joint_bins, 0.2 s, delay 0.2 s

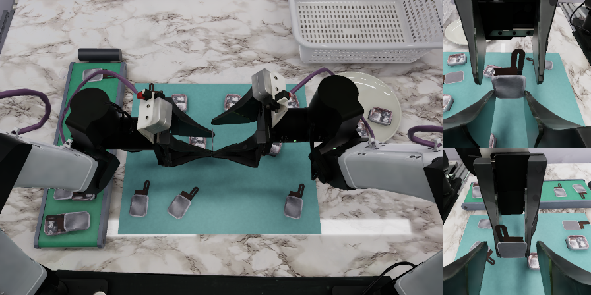R joints 28 101 38 62 -64 0, 268 10 154, -3 100 0, 100 3 -1, 59. L joints -24 103 30 74 65 -1, 266 28 129, 3 -100 0, -100 -3 1, 34. Camera 7 3 704, 40 0 -92, 2 -100 1

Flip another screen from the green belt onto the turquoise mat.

128 128 128 128 128 128 172 128 128 128 128 128 128 67
